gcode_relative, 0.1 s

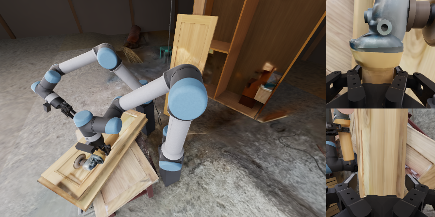R 555 -107 204, -51 57 -64, 42 -49 -77, 85. L 412 227 149, 0 0 -100, 76 -65 0, 48. Camera 256 740 842, -31 -69 -66, -91 41 0

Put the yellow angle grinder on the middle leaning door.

T1 G91 G1 X0.0 Y0.0 Z0.0 A0.0 B0.0 C0.0 S85.0
T2 G91 G1 X1.8 Y-9.7 Z-1.6 A-0.1 B-0.2 C-0.8 S8.6
